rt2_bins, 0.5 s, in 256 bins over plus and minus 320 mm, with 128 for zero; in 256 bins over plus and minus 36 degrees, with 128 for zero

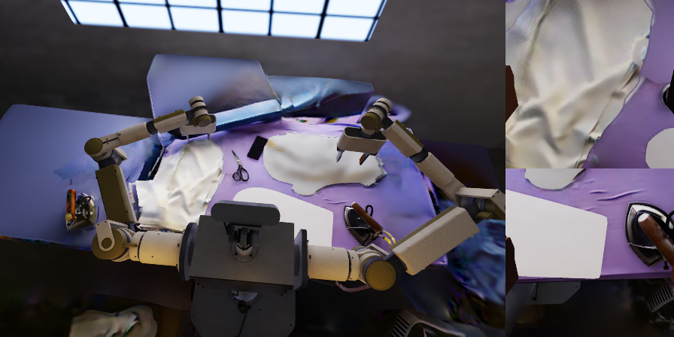R 425 -381 406, -2 1 -100, -4 -100 -1, 84. L 544 265 302, 17 15 -97, 28 -95 -10, 84. Camera -168 -22 1323, 49 2 -87, 8 -100 2

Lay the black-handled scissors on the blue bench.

0 128 128 128 128 128 128 0 138 65 85 118 93 150 0
